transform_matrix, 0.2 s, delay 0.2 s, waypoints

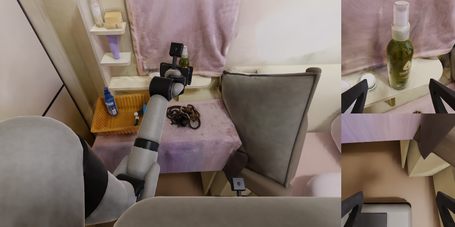R 283 -163 -112, 67 -1 -74, -1 -100 0, 89. L 667 26 210, 91 -26 -32, -27 -96 0, 76. Base. Camera 65 62 580, 70 0 -72, 0 -100 0
right matrix: 0.741 -0.012 0.671 0.283 -0.009 -1.000 -0.008 -0.163 0.671 0.000 -0.741 -0.112; gripper: 0.089
left matrix: 0.305 -0.271 0.913 0.667 -0.083 -0.963 -0.258 0.026 0.949 0.003 -0.316 0.210; gripper: 0.076
base: 0.000 0.000 0.000

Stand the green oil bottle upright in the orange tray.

right matrix: 0.738 -0.011 0.675 0.283 -0.009 -1.000 -0.007 -0.163 0.675 -0.001 -0.738 -0.112
left matrix: 0.284 -0.283 0.916 0.673 -0.094 -0.959 -0.268 0.022 0.954 -0.010 -0.299 0.213; gripper: 0.077
